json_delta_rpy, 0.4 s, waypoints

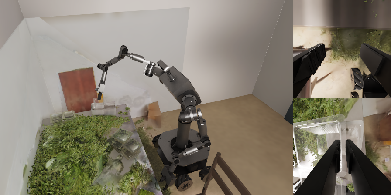R 819 -306 183, 36 20 -91, -13 -96 -26, 10. L 464 444 -338, 35 0 -94, -2 -100 0, 72. Base. Camera 959 1337 1273, -29 -77 -56, -93 36 0

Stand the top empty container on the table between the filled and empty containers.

{"right": {"position": {"x": -5.4, "y": 12.6, "z": 6.9}, "rotation": {"roll": -0.2, "pitch": -0.1, "yaw": 0.3}, "grip": 0.00}, "left": {"position": {"x": 0.3, "y": -0.1, "z": 0.1}}}
